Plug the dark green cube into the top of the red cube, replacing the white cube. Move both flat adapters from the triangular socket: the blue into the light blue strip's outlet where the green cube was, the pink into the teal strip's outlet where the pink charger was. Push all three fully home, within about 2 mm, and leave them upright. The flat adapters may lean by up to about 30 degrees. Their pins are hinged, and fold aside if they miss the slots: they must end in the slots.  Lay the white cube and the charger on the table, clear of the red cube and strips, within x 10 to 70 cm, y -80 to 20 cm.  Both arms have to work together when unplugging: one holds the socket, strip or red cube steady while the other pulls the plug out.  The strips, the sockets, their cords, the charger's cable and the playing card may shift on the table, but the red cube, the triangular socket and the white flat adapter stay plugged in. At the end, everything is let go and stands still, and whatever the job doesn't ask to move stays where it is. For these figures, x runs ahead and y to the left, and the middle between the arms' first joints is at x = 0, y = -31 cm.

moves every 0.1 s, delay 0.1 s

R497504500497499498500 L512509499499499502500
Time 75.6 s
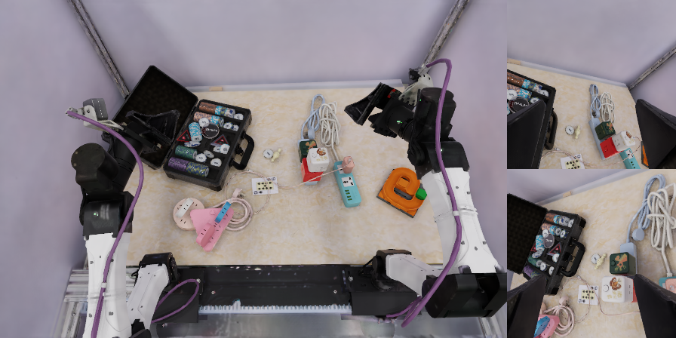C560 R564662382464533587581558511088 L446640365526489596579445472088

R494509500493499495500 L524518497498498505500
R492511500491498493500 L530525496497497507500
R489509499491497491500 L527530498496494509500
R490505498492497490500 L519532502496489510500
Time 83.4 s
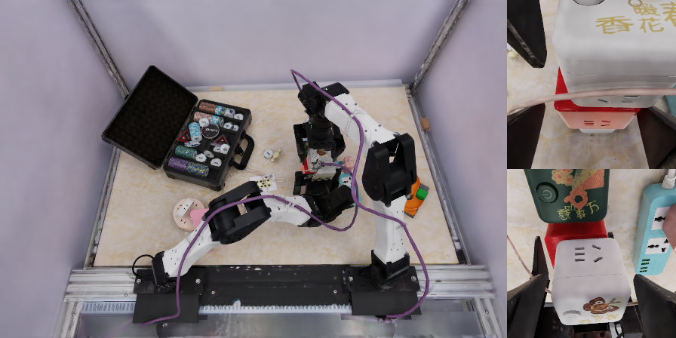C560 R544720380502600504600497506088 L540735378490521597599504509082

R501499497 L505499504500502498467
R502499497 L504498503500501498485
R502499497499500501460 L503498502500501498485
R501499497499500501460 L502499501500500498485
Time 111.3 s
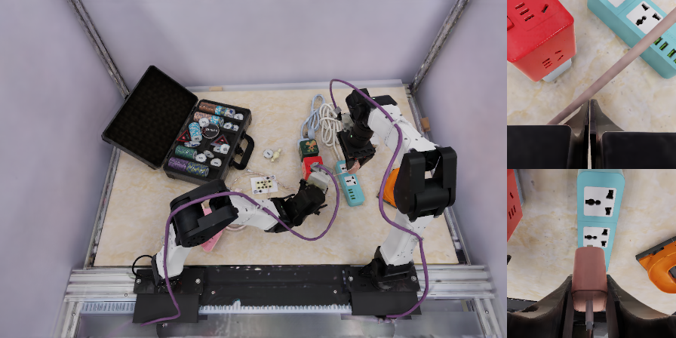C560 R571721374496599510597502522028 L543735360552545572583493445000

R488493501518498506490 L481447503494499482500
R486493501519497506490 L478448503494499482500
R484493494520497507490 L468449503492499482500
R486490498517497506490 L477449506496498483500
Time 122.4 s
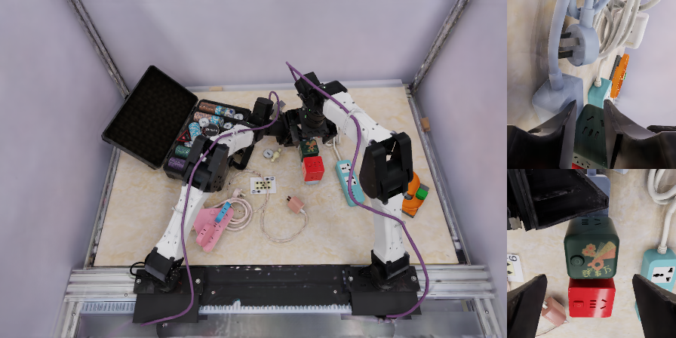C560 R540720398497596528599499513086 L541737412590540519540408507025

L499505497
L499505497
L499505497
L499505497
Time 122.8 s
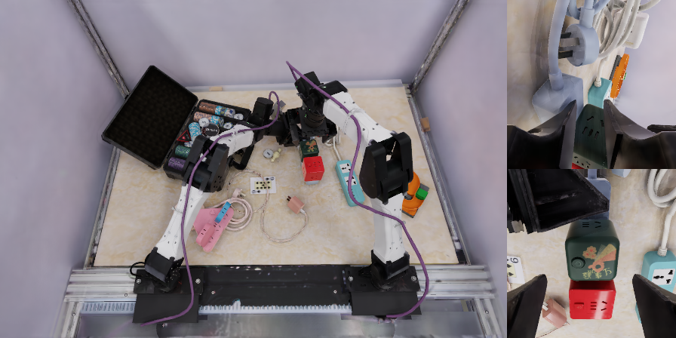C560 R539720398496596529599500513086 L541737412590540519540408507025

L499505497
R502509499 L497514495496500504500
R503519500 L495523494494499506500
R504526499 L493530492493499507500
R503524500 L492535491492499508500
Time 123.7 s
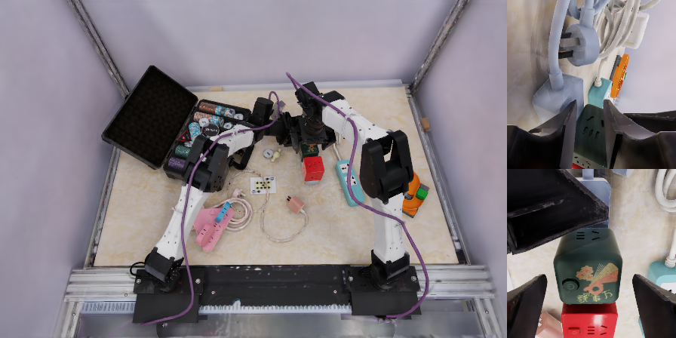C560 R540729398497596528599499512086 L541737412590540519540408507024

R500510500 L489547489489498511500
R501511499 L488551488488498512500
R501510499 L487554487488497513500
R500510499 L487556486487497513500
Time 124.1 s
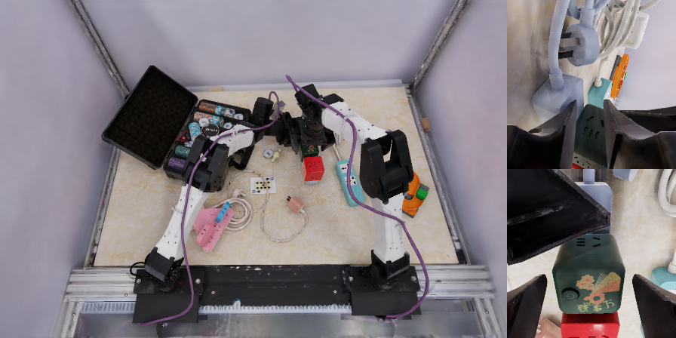C560 R540732398497596529599500512086 L541737412590540519540408507024

R501508499 L487556487487497513500
R501506499 L487554487488497513500
R501505499 L487554488488497513500
R501504499 L487555487488497513500
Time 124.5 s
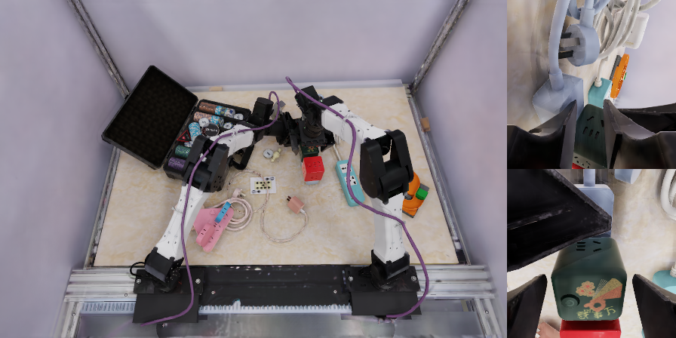C560 R540733398496595530599500512086 L541737412590540519540408507024

R501504498 L487553488488497513500
R501504498 L487555487488497513500
R501504498 L487554488488497513500
R501503498 L487554487488497513500
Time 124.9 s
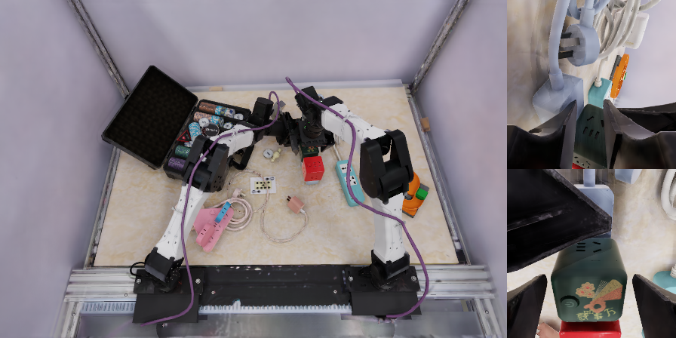C560 R540733398496595530599500512086 L541737412590540519540408507024

R501502499 L487554488488497513500
L487555487488497513500
L487553488488497513500
L487554487488497513500
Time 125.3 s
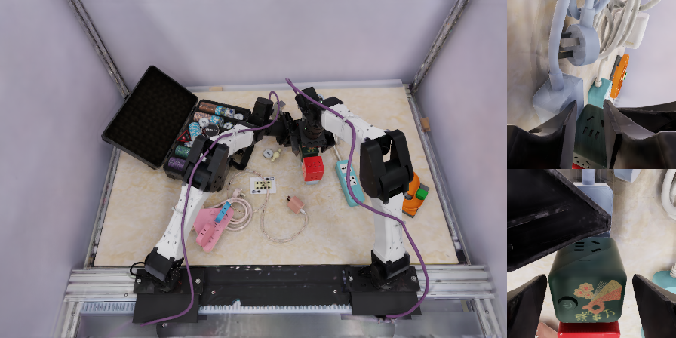C560 R541734398497596529599500513086 L541737412590540519540408507024

L487553488488497513500
L487554488488497513500
L487553488488497513500
L487555487488497513500
R499500500499500500460 L487555487488497513500
R499500500499500500460 L487555487488497513500
R499499500499500500460 L487553488488497513500
R500498501500500500460 L487553488488497513500
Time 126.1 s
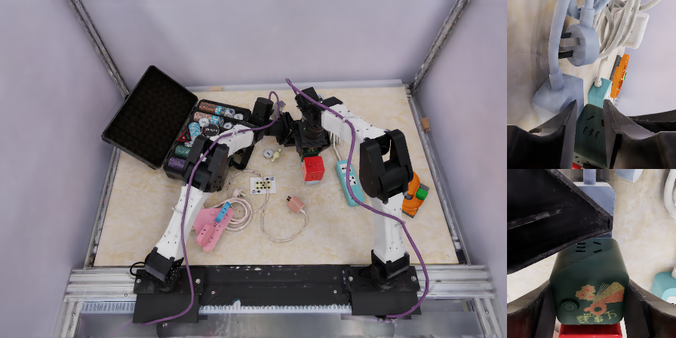C560 R540734398496596529599500513058 L541737412590540519540408507024

R500498501500500500460 L487553488488497513500
R500498501500500500460 L487554487488497513500
R500490501 L487555487488497513500
R500482501 L487554488488497513500
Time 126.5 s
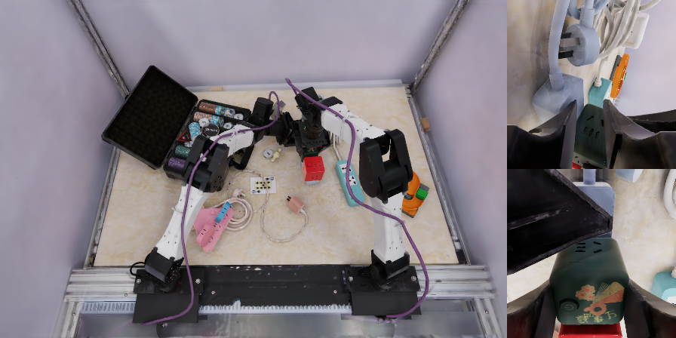C560 R540734398496596528599500513058 L541737412590540519540408507024

R500475500 L487553488488497513500
R500467500 L487554488488497513500
R500460500 L487555487488497513500
R500454500 L487555487488497513500
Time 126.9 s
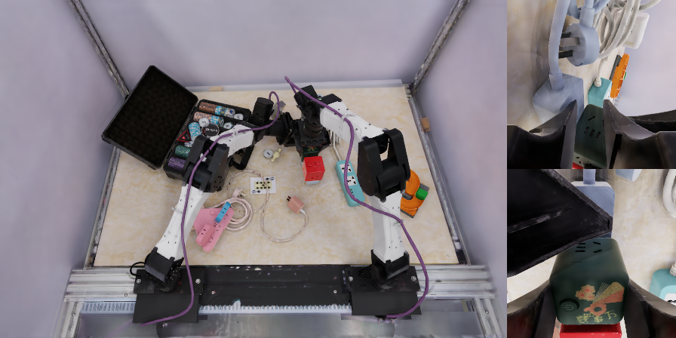C560 R540733398497597526599499513058 L541737412590540518540408507024

R500461500503500501490 L486555488488497513500
R501473498503500501490 L487553489488497513500
R501481496 L487553489488497513500
R501483497 L486555488488497513500
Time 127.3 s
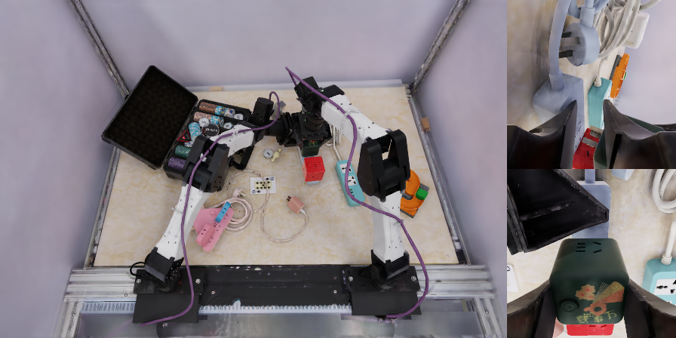C560 R540726399497597526599499513058 L541737412590540518540409507024

R500483499503500501490 L486556487488497513500
R500483500504500501490 L486556487488497513500
R499483500504500501490 L486554488488497513500
R499484501504500502490 L487553489488497513500
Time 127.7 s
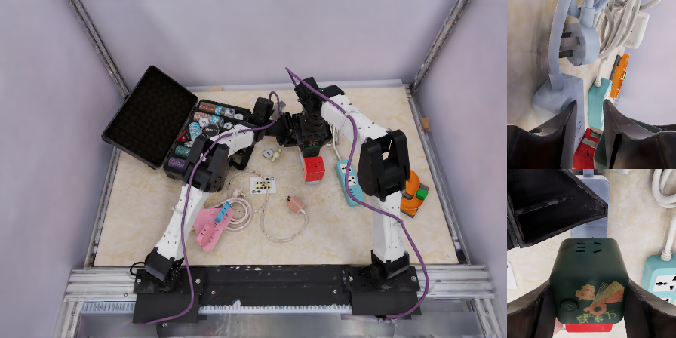C560 R541726398498597525599499513058 L541737412590540518540409507024

R499487501504500501490 L487553489489497513500
R499494501 L486554488488497513500
L486556488488497513500
R499506500 L486555488488497513500
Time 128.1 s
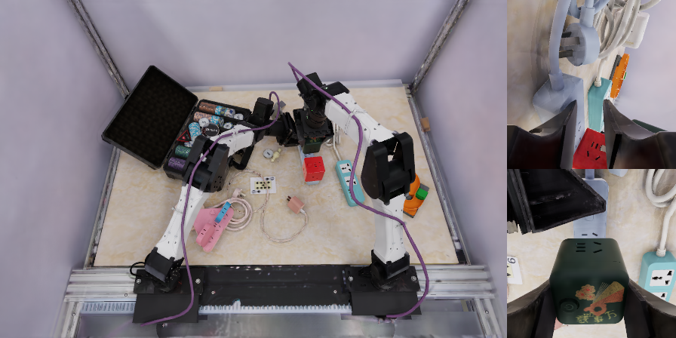C560 R541721398496596529599500513058 L541737412590540518540409507024

R500506500 L486554488488497513500
R500506500 L486555488488497513500
R500506500 L486554488488497513500
R500506500 L486554488488497513500
R500506500 L486554488488497513500
R500506500 L486554488488497513500
R500505500 L486554488488497513500
R500504501 L486554488488497513500
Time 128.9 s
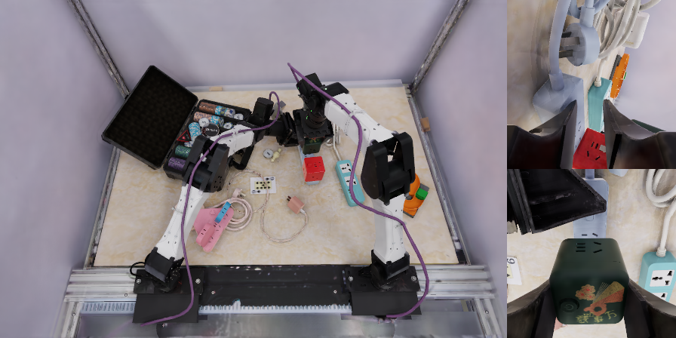C560 R540721398496596529599500513058 L541737412590540518540409507024

R500503500 L486554489488497513500
R500503500 L486554488488497513500
R500503500 L486554488488497513500
R500503500 L486556488488497513500
R500503500 L486554488488497513500
R500489500499501500490 L490539491491498510500
R500475500499502501490 L493524494494499507500
R500460500500503501490 L496510497497500504500
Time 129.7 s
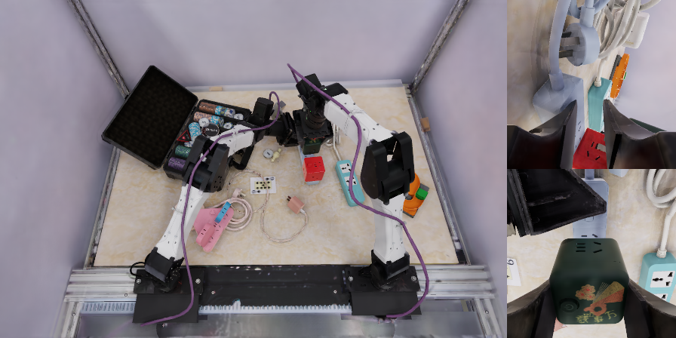C560 R540721398497596529599499513058 L541737412590540518540409507024

R500450500500504502490 L499497499499501501500
R504455490499504501490 L491484500
R507466480497504500490 L484472501499501502500
R511484469495503499490 L474463497500503505500
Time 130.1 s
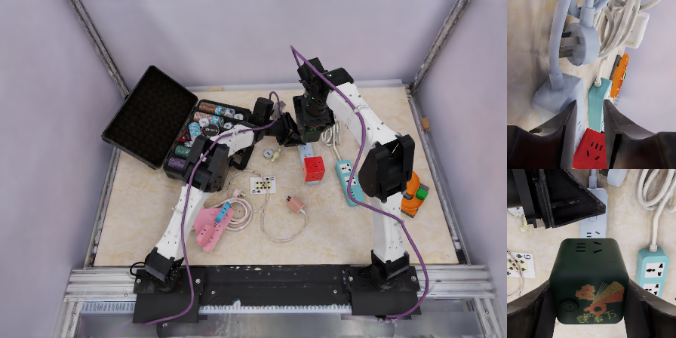C560 R539709401495594533599501511058 L541737411589541518540409508024

R513488464496502499490 L466454495501505507500
R513486464 L463446494504506506500
R511480469503502502490 L460437495506507505500
R508479476506502503490 L461428495509508503500
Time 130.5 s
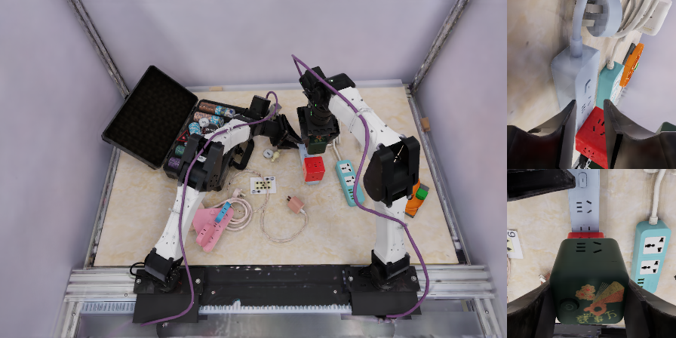C560 R543711390499597523599499510058 L533736407584552511551415513025

R504481486507502504490 L473432498510507500500
R504485487506501503490 L475430497511508499500
R501487494505501503490 L484438501511507496500
R501492492504501503490 L478438496510508498500
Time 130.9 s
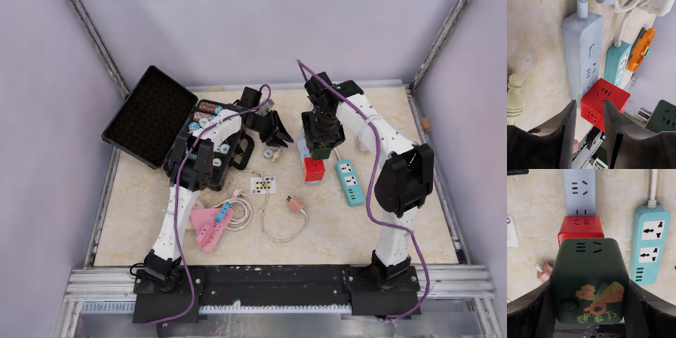C560 R545710385498597525600499510058 L524730404580559506559420510025

R500494492505501503490 L471435492511508499500
R500496490505501503490 L466432489511509500500
R500491493505501503490 L474434495512507497500
R498486498506502503490 L473439491512507498500
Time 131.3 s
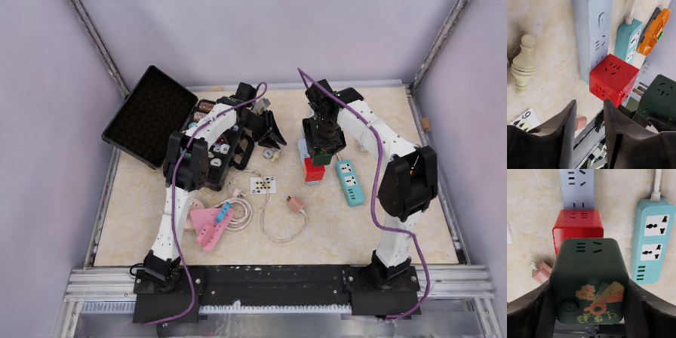C560 R546713381499597524599499510058 L517725399577564500564424506025

R498484502505502503490 L471448485512508500500
R499485500505502502490 L467453479511509502500
R500485499504501502490 L463458475510509504493
R500485499504501502490 L462462473510509504493
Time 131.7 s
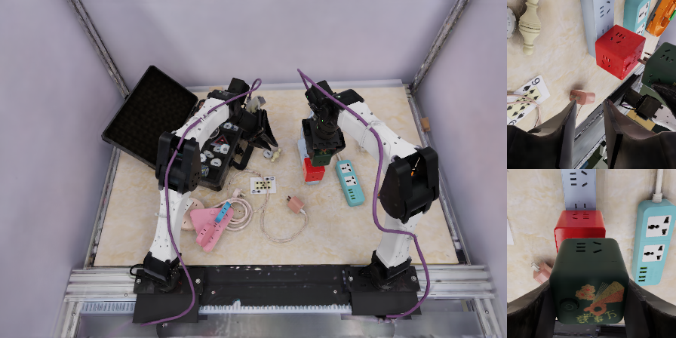C560 R546713382498597526600499510058 L509719393573569496569427499025

R500486499503501502490 L461467471510509505495
R500491499 L471470480509506502500
R500496500 L472470482510506502500
L471471482510507502500
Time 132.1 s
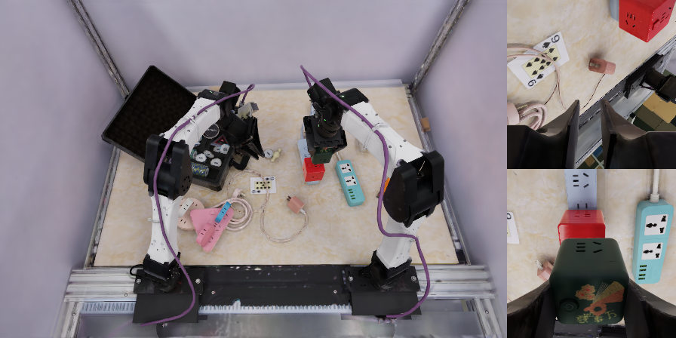C560 R546709381496595529600501509058 L499717383566575491574434492019

L466473476510508503500
L474472484509506501500
L473472483510506501491
L472474482510506502492
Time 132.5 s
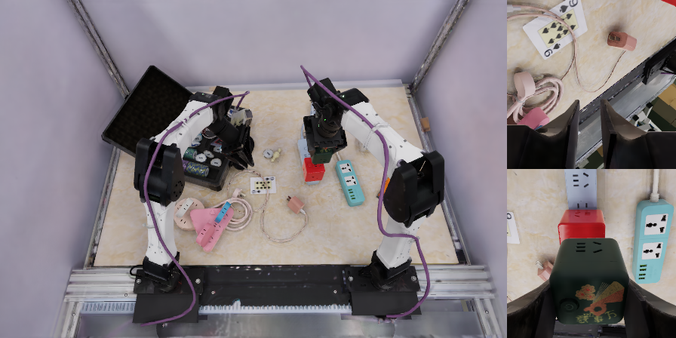C560 R546709381496596529600501509058 L491716374559579487578439485018

L467478475509507504494
L474476483509505502500
L474476484509505502500
R500502500 L473479482509506503500
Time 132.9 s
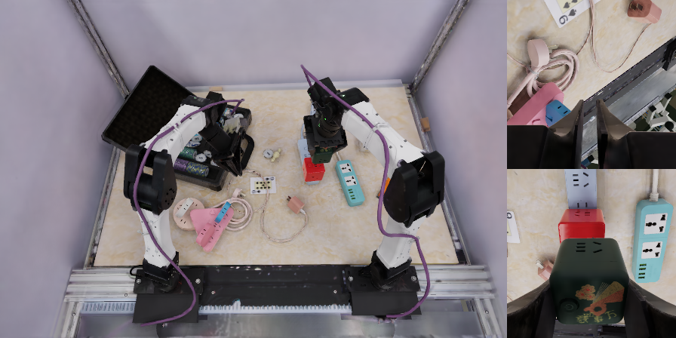C560 R546709381496595530600501509058 L483714366552584484581445478011

R500503500 L467482475508507504500
R500503500 L474481483508505502500
R500503500 L474480483508505502495
R500503500 L473481482508505503495
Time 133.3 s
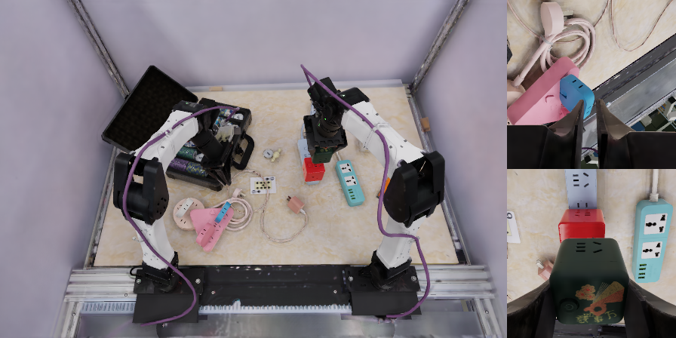C560 R546708381496595530600501509058 L474714358545588482583452471010

R500503500 L468484474507506505500
R500503500 L475483481507505503500
R500502500 L476486483508505503496
L479490486507504502500
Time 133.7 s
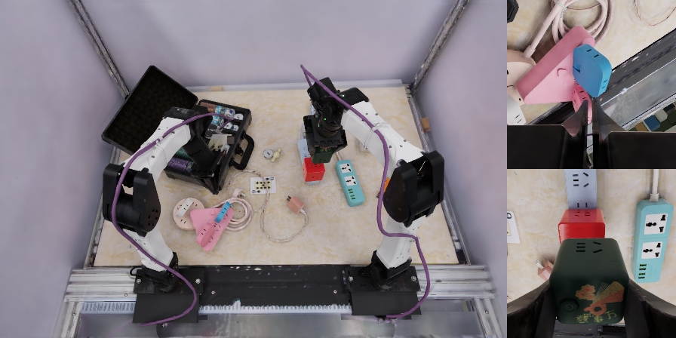C560 R546709381497596529600501509058 L466713350537591481584458465001

L478494484506503502500
L481492488506502501500
L486493493507502500500
L489494496507501499500
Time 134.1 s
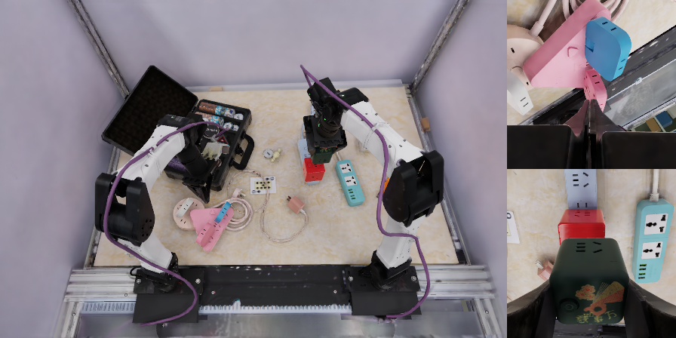C560 R546709381497596529600501509058 L460714344531593480584463461000

L492496498506500499500
L494496501507500498500
L496495504507499497500
L496495505508499497500
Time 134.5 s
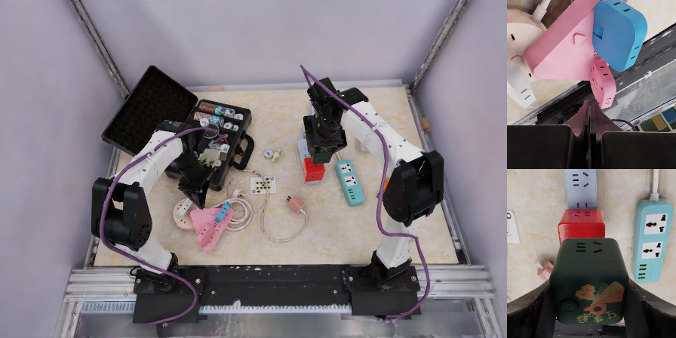C560 R546709381497596529600501509058 L457716340528594478584465458000

L497495506508499497500
L497495506508499496500
L499493508508499496500
L501492509508498496500
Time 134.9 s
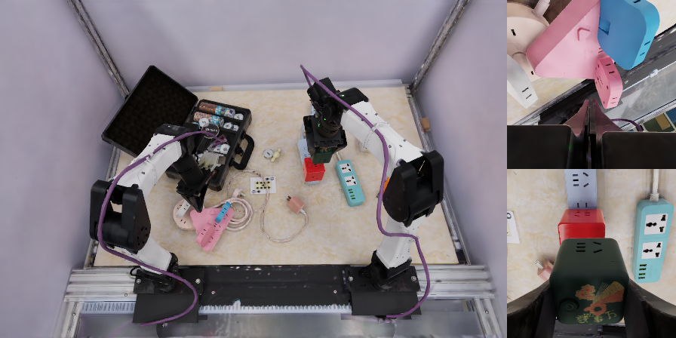C560 R546709381497596529600501509058 L455717338526594478584466457000

L502490510508498496500
L503490510507498495500
L503490510507498495500
L503490510507497495500
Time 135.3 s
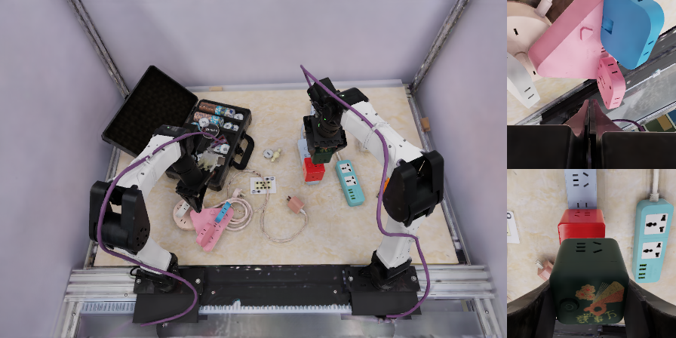C560 R546709381497596529600501509058 L454718338526594479584467457000

L504490509506498495500
L505492507505498496500
L505494505503499497500
L505497504
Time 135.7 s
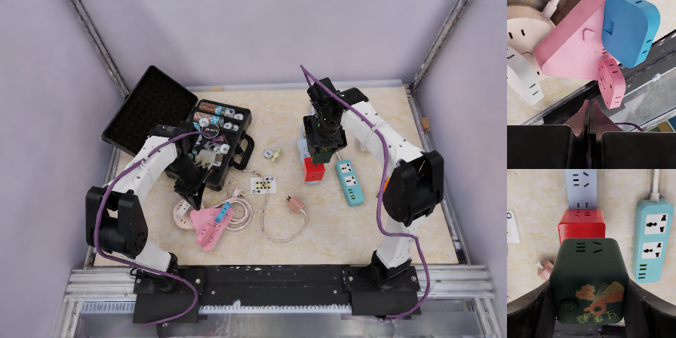C560 R546709381497596529600501509058 L454716340528595484584468456000

L504498503
L502499501
hold
hold
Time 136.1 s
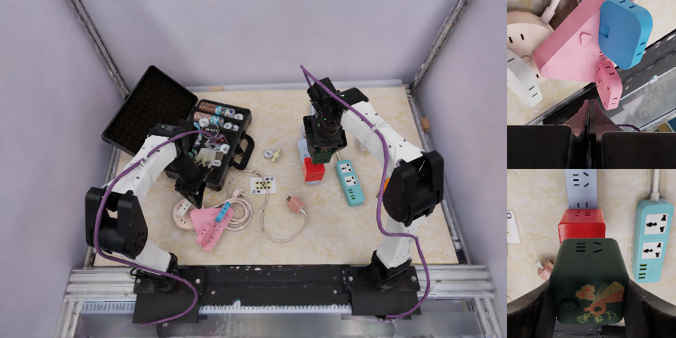C560 R546709381497596529600501509058 L455715340530594485583467456000

hold
R500503500
R500506499
R500507499
R500509498
R500508499
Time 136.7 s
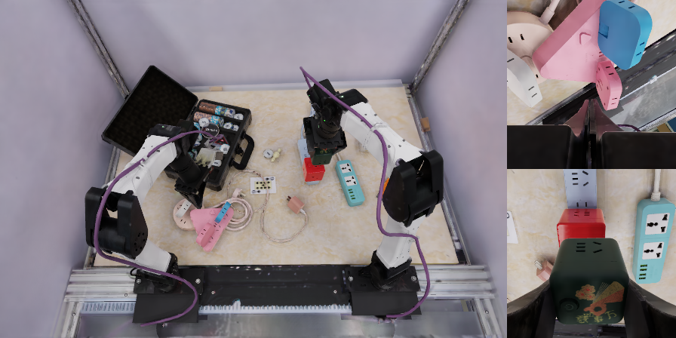C560 R546711381497596528600501509058 L455715340530594485583466456000

R500507500
R499503500
hold
R499498501
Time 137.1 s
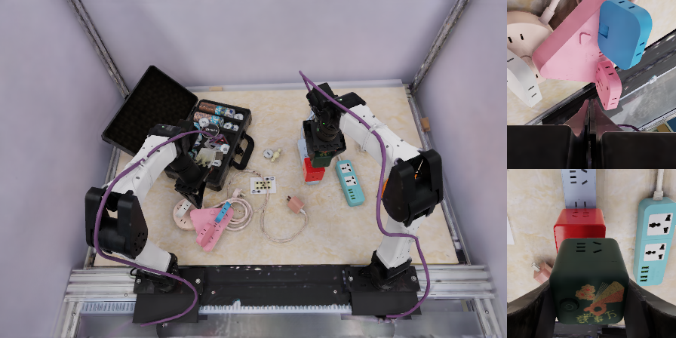C560 R546713381497596527600500509058 L455715340530594485584466456000

R500498501
R500498500
R500497500
R500497500
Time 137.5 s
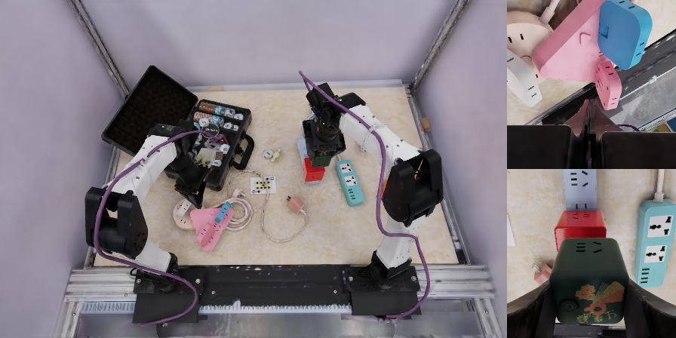C560 R546713381497596528600501509058 L455715340530594485584466456000

R500497500
R500497500
R500497499
R500496500
R500496500
R500496500
R500497500
R500498500
hold
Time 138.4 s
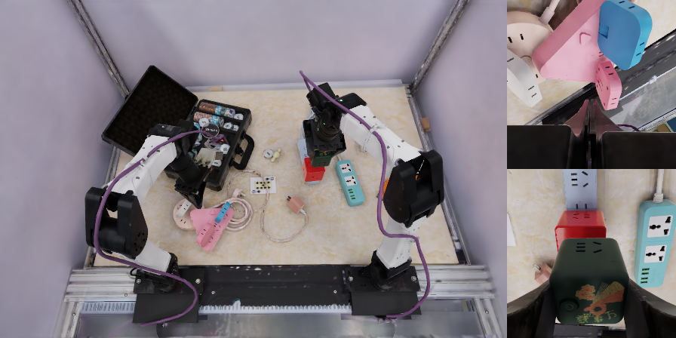C560 R546713381497596529600501509058 L455715340530594485584466456000

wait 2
R500504500
R500506500498500499490
R500509500
R500512500497500498490
R500515500496500498490
R500516500496500498490
R500516500496500498490
R500516500496500498490
R500516500496500498490
R500516500496500498490
R500514500496500498490
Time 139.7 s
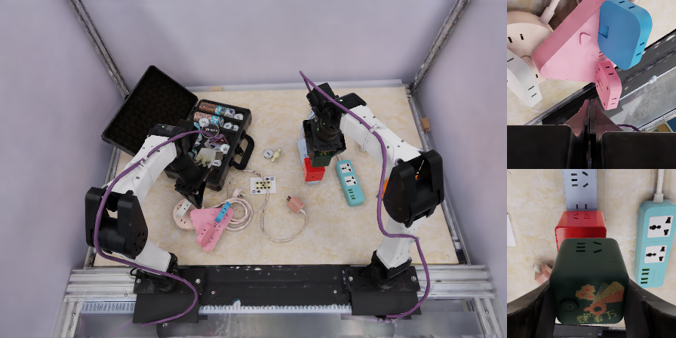C560 R546714381497596528600501509058 L455715340530594485584466456000

R500509500497500499490
R500503500
hold
R500498500
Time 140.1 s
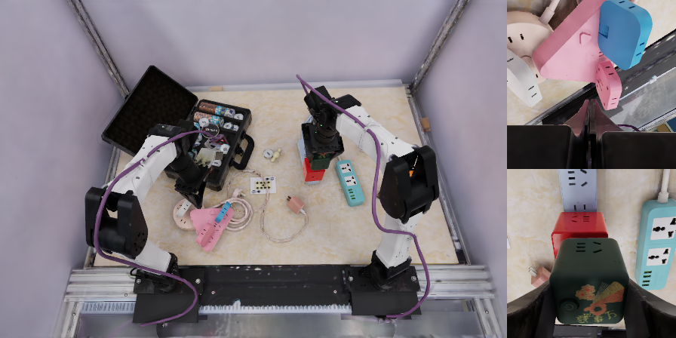C560 R546717381498597525600499509058 L455715340530594485584467456000

R500498500
R500498500
R500498500
R500498500
R500498500
R500498500
R500498500
R500498500
R500498500
R500498500
R500498500
hold
R500498500
R500498500
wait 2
R500504500
R500510500
R500514500
R500517500
R501518500
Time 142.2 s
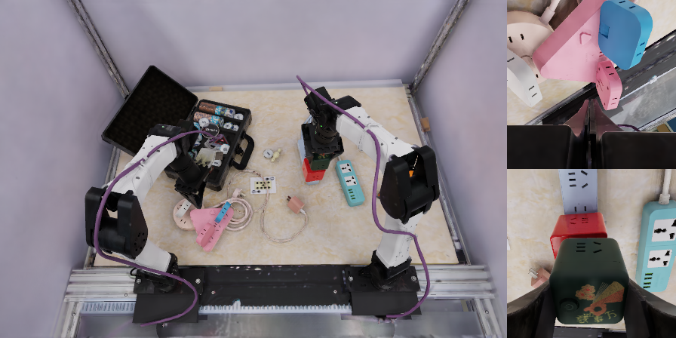C560 R545718381498597526600500509058 L455715340530594485584467456000

R500517500
R500520499
R500522499
R500525499
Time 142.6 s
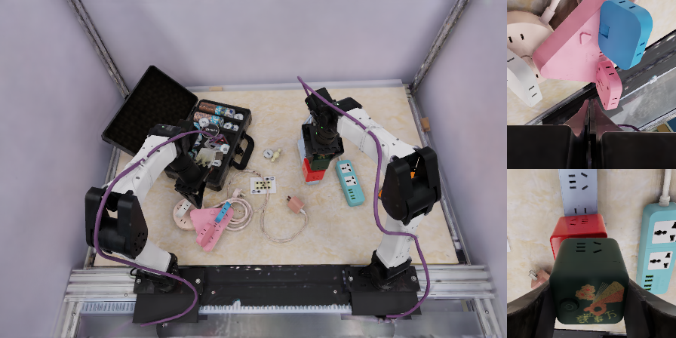C560 R546719381497596527600501509058 L455715340530594485584467456000

R500523500
R500523499
R500523499
R500523499497500498490
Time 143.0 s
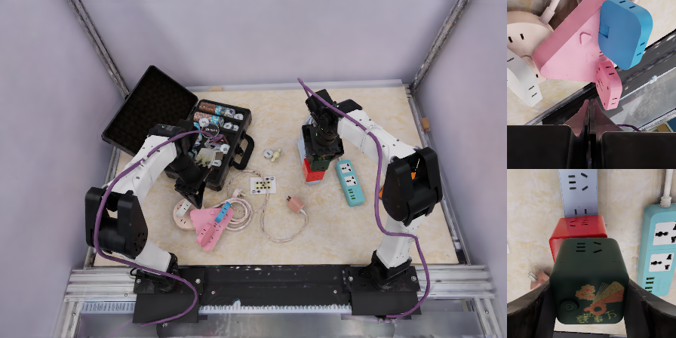C560 R546719381497596528600501509058 L455715340530594485584467456000

R500523499497500498490
R500523499497500498490
R500523499497500498490
R500523499497500498490
R500523499497500498490
R500517499497500498490 L500512500500501499500
R500512499497500498490 L501525500499502499500
R500506499497500498490 L501535500499503499500
R500501499497500498490 L502537503501504499500
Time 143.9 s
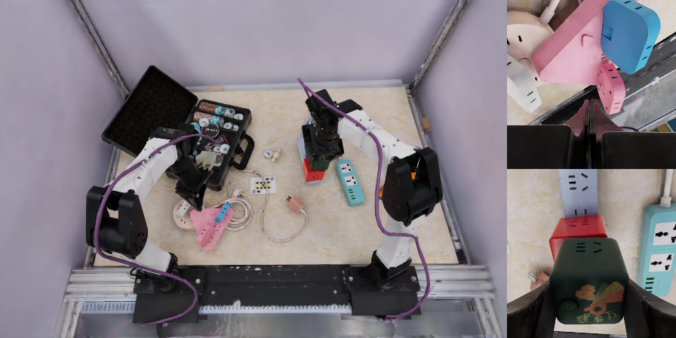C560 R546719381497596528600501509058 L455719339529594483584466457000

R500501499497500498531 L503533506502504499500
R500501500498500498531 L503528508503503499500
R499502501498500499529 L502522508503502499500
R500505500 L502520507503502499500
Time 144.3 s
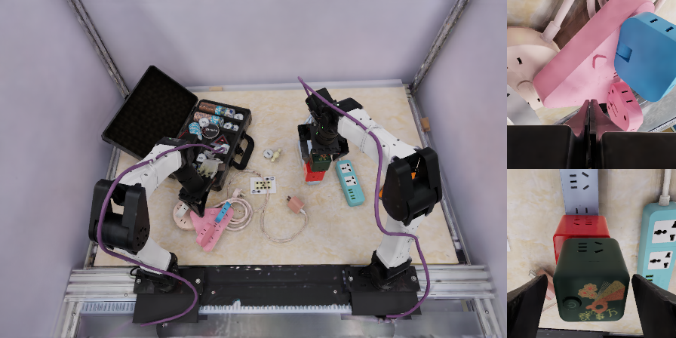C560 R546718381497596527600501509086 L455728339529594483583466456000

R500491499498500498500 L502517505502502499500
R500476499 L501516505
R500474500 L501513504
R492475493498502499500 L501509503
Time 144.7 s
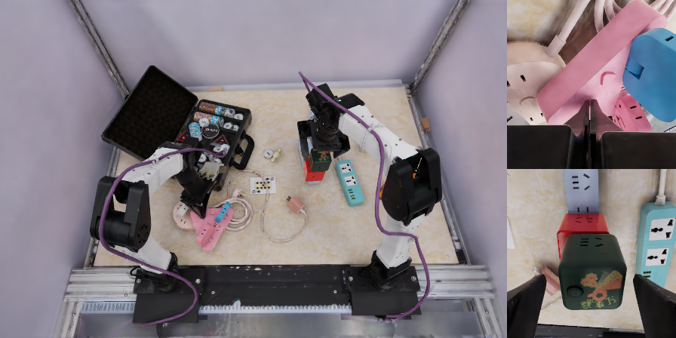C560 R545713382496596529600501509087 L455733339530594484583466456000

R486482484495504499500 L501509502
R474491475495507501490 L500509502
R464498473497510502490 L500509502
R460506471497512503492 L500509502
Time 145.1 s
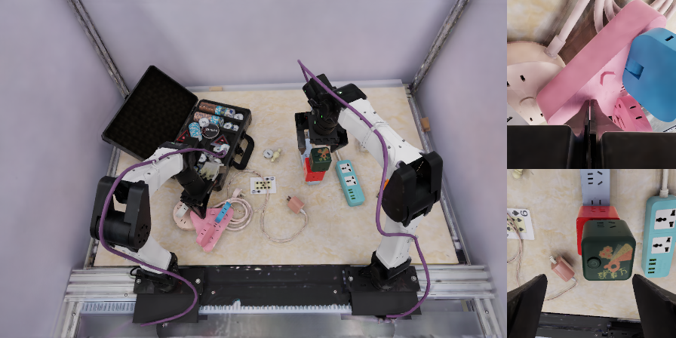C560 R540705380494595529600504506082 L455733339530594484583466456000

R472507478498511502500 L500509503
R475507479499513502492 L500509503
R474506480501514502492 L500509503
R466504478502515504494 L500509503
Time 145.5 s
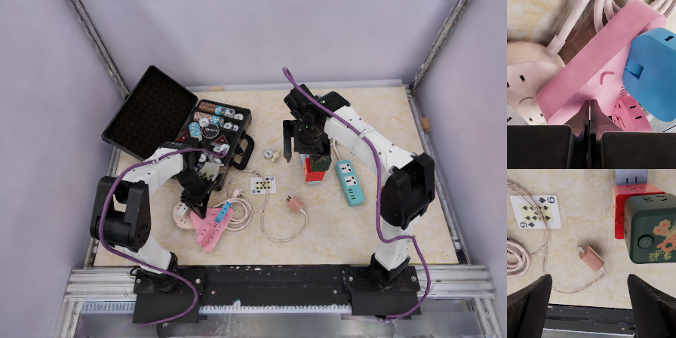C560 R529706373493596527600508498073 L455733339530594484583466456000

R470502482503512504500 L500509503
R469501483504513505492 L500509503
R470501484504515504492 L500509503
R465502481505515505494 L500509503
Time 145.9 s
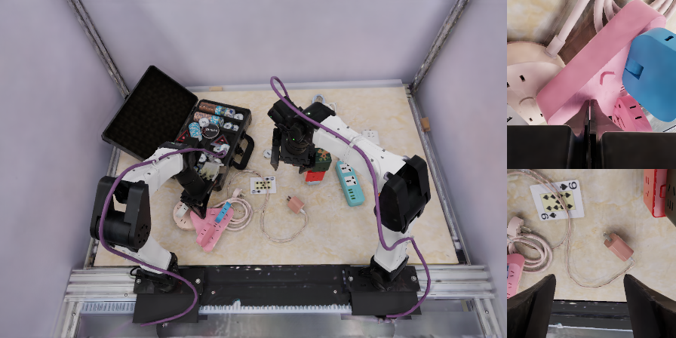C560 R519707366491596527599512488066 L455733339530594484583466456000

R470502484504512504500 L500509503
R470505484504513504495 L500509503
R471507485504515504495 L500509503
R466510481504516504500 L500509503
